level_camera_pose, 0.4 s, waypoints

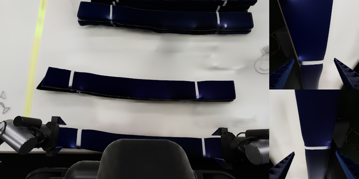R 372 905 -56, -14 99 0, 0 0 -100, 103. L -342 903 -6, 13 99 0, 5 -1 100, 102. Camera 1003, 0 97 24, 100 0 0
R593726236486599500500500400103 L415726249513599500505499600102

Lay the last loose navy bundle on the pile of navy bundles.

R593729234486599499501500400103 L415728246514599500505499600103
